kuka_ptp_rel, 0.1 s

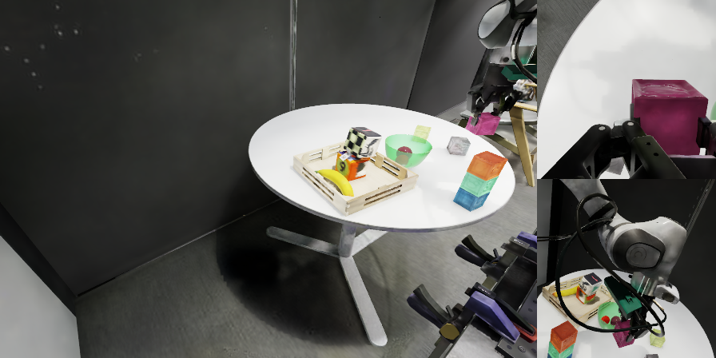R joints -30 24 -15 -110 5 130 -9, 441 -426 187, -5 1 -100, 62 79 -3, 48. Camera 215 545 525, 67 -47 -57, -59 -81 -4

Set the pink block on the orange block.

PTP_REL {A1 0.39, A2 -2.56, A3 0.13, A4 -2.61, A5 -0.81, A6 0.14, A7 -1.24}
GRIP(7.7)
